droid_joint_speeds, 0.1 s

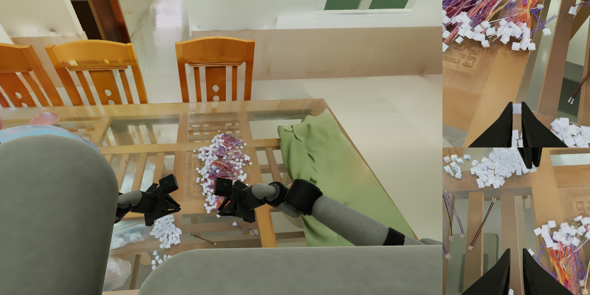R joints 0 41 -43 -124 -13 30 -48, 363 52 71, 2 71 -70, 100 -2 0, 12. L joints -12 73 -48 -106 21 -4 -32, 388 191 48, 22 -67 -71, -95 -32 1, 8. Torso joints 687. Base. Camera 63 58 654, 69 -1 -73, -2 -100 0

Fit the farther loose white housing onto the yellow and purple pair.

[-0.07, 0.05, -0.12, 0.03, -0.25, -0.22, -0.12, 0.87, -0.07, -0.07, 0.02, 0.07, -0.10, 0.00, -0.30, 0.99, 0.000, 0.000, 0.000, 0.00]
